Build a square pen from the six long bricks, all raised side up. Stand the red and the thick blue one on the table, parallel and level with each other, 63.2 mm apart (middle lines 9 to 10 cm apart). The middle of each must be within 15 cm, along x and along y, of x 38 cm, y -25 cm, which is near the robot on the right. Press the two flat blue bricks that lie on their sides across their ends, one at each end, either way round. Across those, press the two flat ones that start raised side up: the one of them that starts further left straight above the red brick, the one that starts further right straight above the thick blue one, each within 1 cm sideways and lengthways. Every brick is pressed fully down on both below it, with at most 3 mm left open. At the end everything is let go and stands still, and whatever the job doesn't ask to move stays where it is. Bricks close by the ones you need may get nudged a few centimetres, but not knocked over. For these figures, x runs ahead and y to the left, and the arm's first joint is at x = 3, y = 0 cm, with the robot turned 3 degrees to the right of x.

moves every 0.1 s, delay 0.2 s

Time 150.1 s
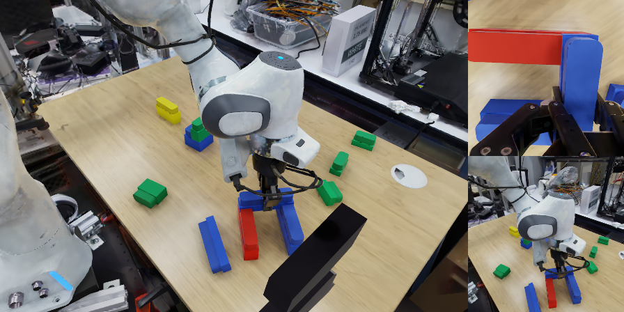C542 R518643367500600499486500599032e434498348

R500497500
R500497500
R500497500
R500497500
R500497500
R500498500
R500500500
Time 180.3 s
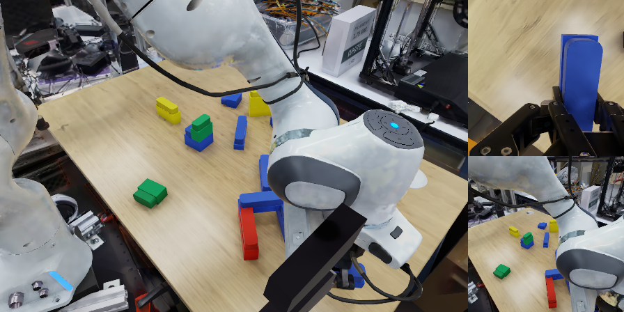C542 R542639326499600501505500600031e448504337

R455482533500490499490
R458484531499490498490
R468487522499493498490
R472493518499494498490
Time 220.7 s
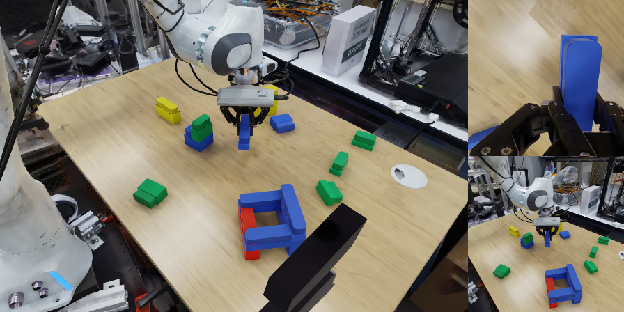C542 R506639427502600500400502507031e438503361

R492486460500495502490
R493486454500495503490
R493488463500496502490
R494488460501496502490
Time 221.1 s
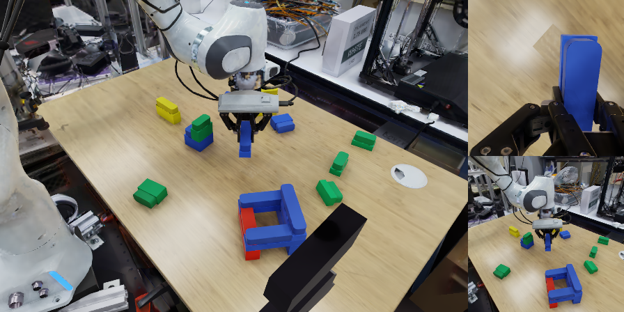C542 R506636416501600500400501504031e434499356

R494487458501495502490
R496487453501495502490
R496488463501496502490
R496488462501496501490
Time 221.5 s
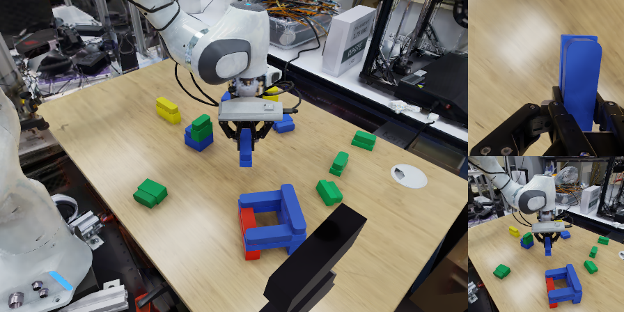C542 R506634405501600500400501501031e429497351

R495487460501495502490
R495486455501494502490
R496488464501495502490
R495487462501496502490
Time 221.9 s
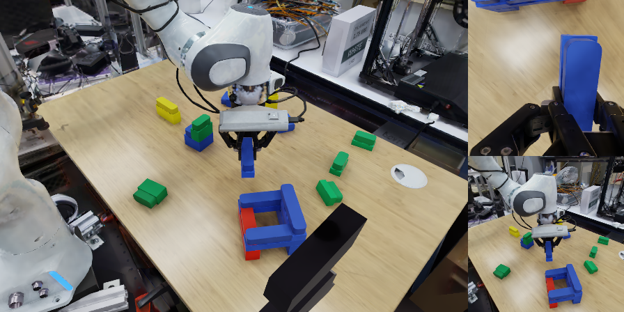C542 R507632394501600500400501498031e425495347

R495487460501495502490
R495487455501495502490
R495489464501496502490
R495491463501496502490
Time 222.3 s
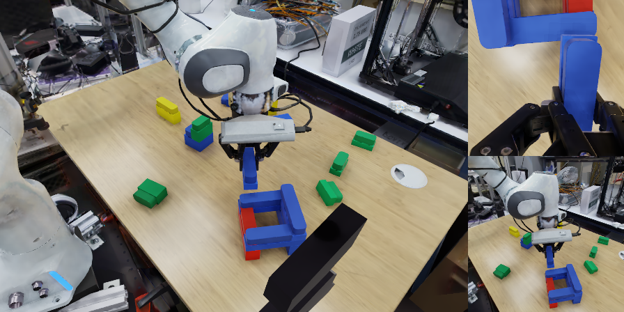C542 R508629382501600500400501495031e420493344

R494494462501495502490
R495496457501495502490
R495496465501496502490
R496498468501496502490
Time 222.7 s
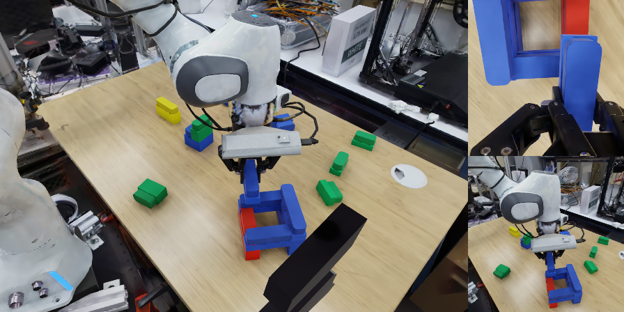C542 R508628369501600499400501492031e417492341

R497499472501496501490
R497500474501496501490
R498500476501496501490
R499500479501496500490
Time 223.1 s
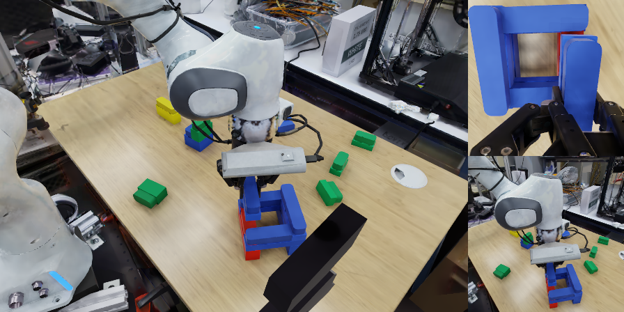C542 R507629361500600499400500490031e416492339

R500499485501497500490
R500501490
R501503493
R501505493
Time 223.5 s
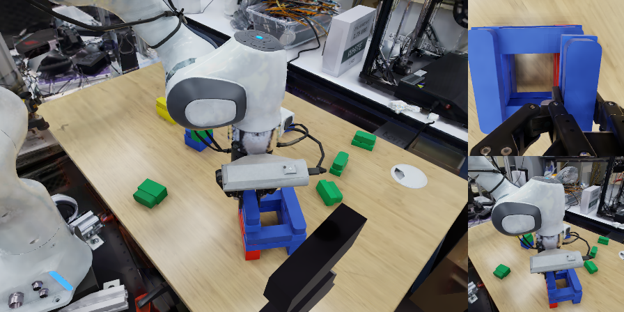C542 R507630356499600499401499489031e416492338

R502506494
R503507494
R504508495
R504507496
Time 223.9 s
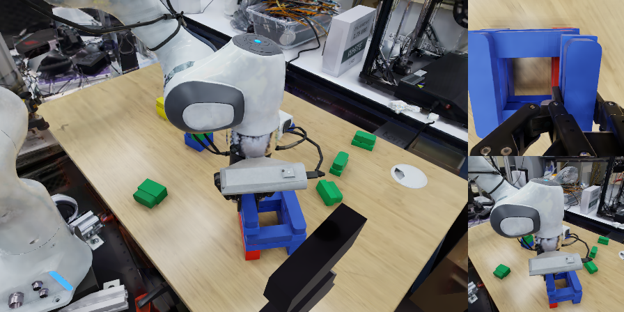C542 R506631355499600499401499489031e416492338

R505506496
R505504497
R505503497
R505502497
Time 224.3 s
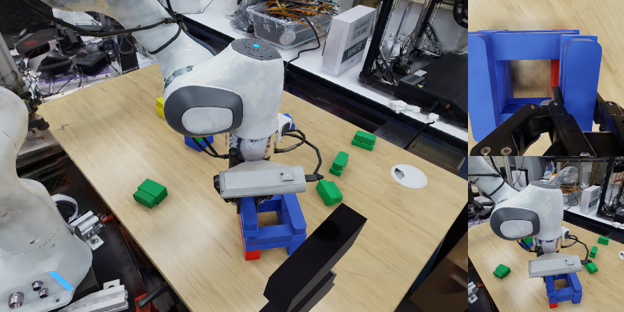C542 R506632355499600499401499489031e417492338

R505502497
R504502497
R503501499
R502500501
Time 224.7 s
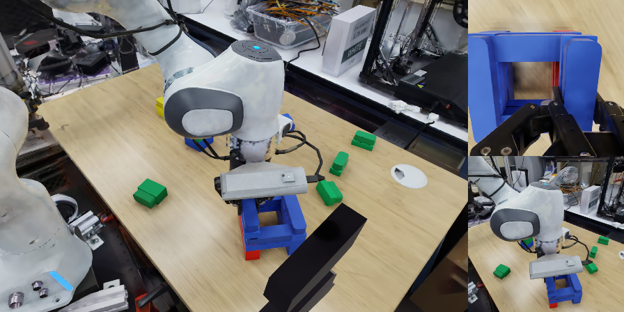C542 R507633354499600500401499487031e417492338

R501500502
R501499503
R501499502
R501499502
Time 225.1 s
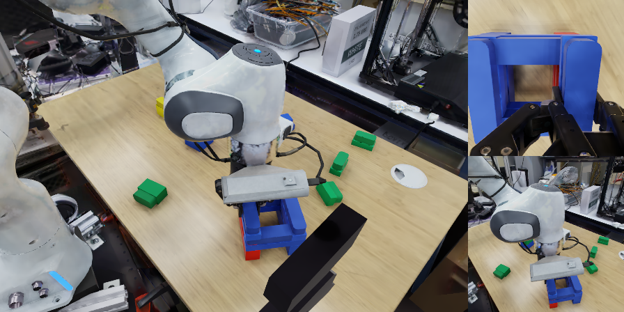C542 R507633353499600500401500487031e418492338

hold
hold
hold
hold
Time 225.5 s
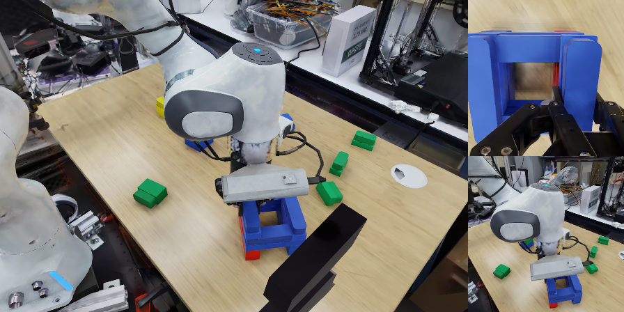C542 R507633354500600500401500487031e418492338

R500501500
R500502500
R501504500
R501505500
R501506500
R501506500
R501507500
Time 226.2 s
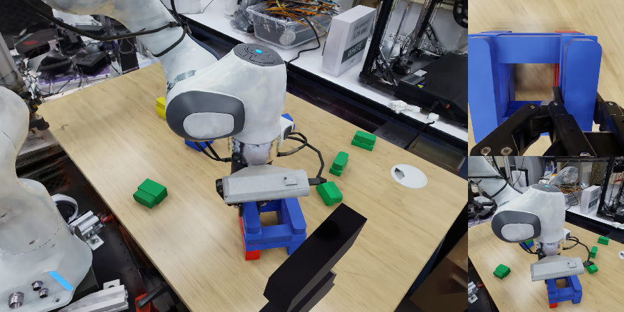C542 R507634354499600500401499487031e419493339

R501507500
R501506500
R501505500
R501503501
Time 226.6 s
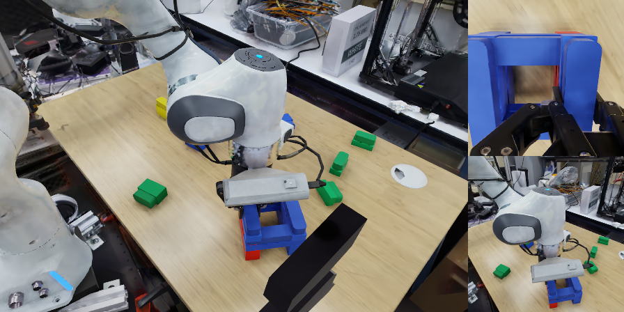C542 R507635354499600500401499487031e420493339

R500503500
hold
hold
hold
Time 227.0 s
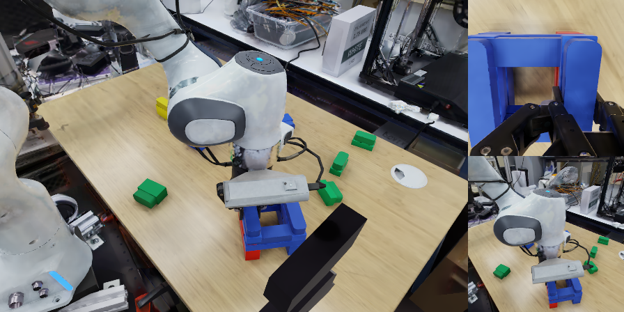C542 R507636354499600500401499487031e421493339

hold
hold
R499502501
R499503501
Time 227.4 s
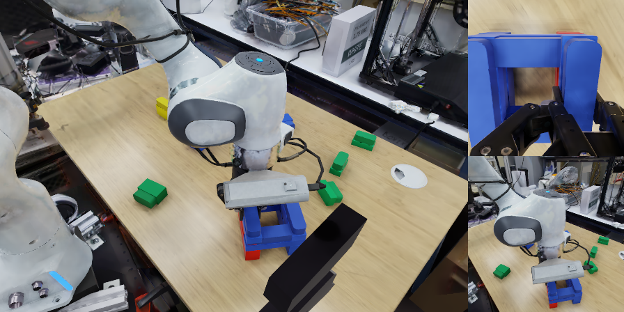C542 R507636354499600500401499487031e422493339

R499506500
R499508500
R499508500
R498508501
R498507501
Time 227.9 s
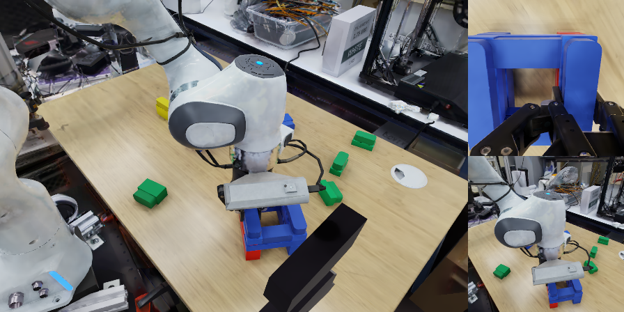C542 R508638354499600500401500487031e423493340

R498506500
R498504500
R498503500
R498502501
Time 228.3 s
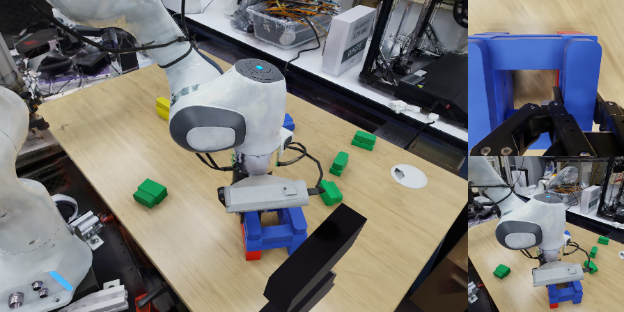C542 R508639354499600500401500487031e424494340

R498502501
R498502501
R498502501
R498502501
R498502500
R498502500
R498502500
R498502500
R498502500
R498501500
R498500500
R498500500500500500519
R498500500500500500519
R498500500500500500519
R498499500500500500513
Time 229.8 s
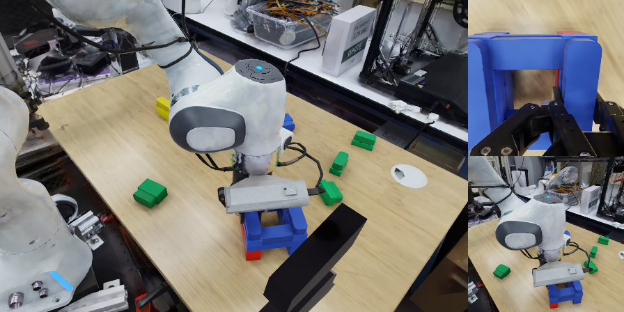C542 R508639354500600500401500487035e424494340

R500497500
R501496500
R501496500
R501496500
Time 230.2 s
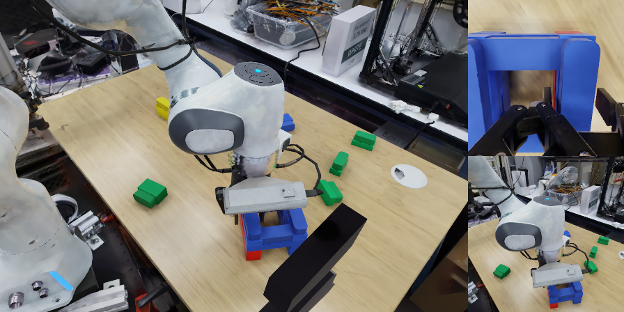C542 R507640354499600500401499487051e425494340

R500496500
R500496500
R500496500
R499497500
R499488499
R498478499
R497457499
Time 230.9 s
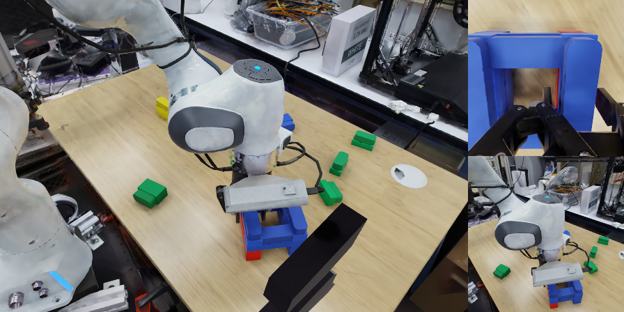C542 R508639354501600501401501487051e422493340

R496438499
R497436499
R497442498
R496463496
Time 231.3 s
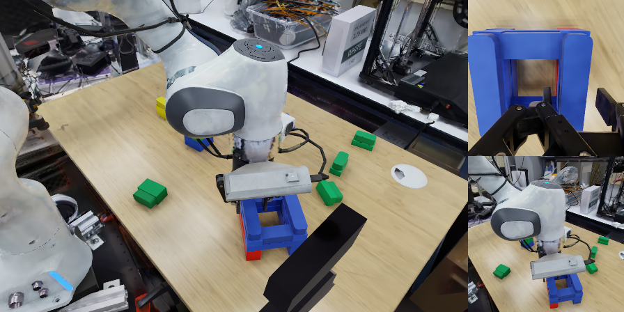C542 R508626355501600502401501487051e414492338

R497482495497500502500
R498495494497500503500
R499501494497500503500
R500502494497501503500
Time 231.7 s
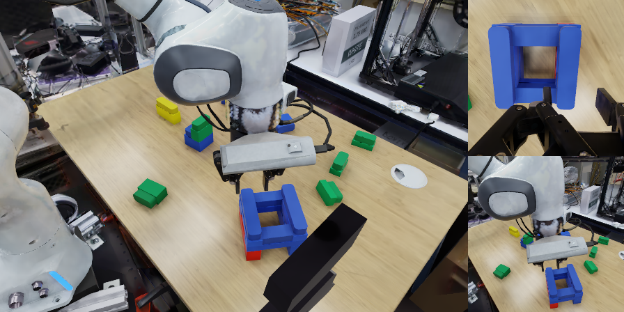C542 R508616355502600503401502486051e405491335

R500502495497500502500
R501501496497501502500
R502501498
R503501499
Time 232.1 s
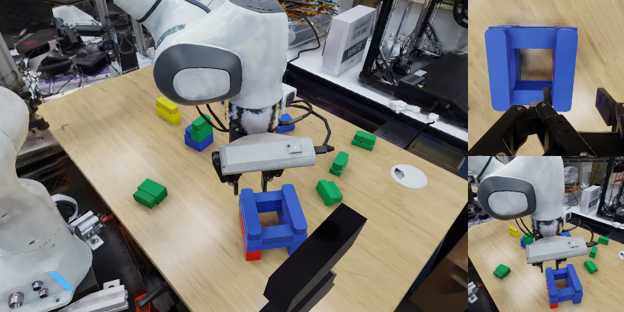C542 R507617354501600502401501486051e405491335

R503501500
R502501501
hold
hold
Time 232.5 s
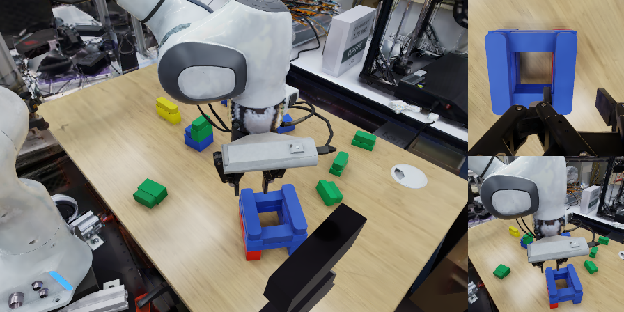C542 R507617354499600500401499487051e406491335

hold
hold
hold
hold
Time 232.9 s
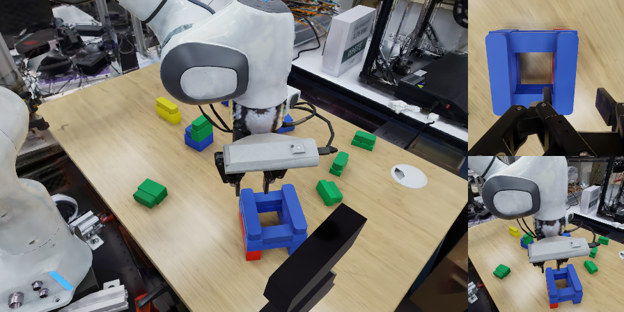C542 R508617354499600500401499487051e407491336

hold
hold
hold
hold
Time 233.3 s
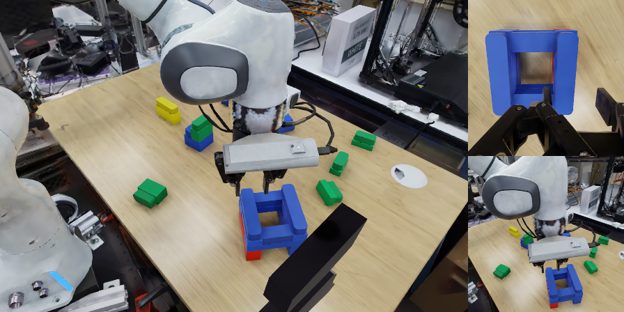C542 R508617354499600500401499487051e407491336

hold
hold
hold
hold
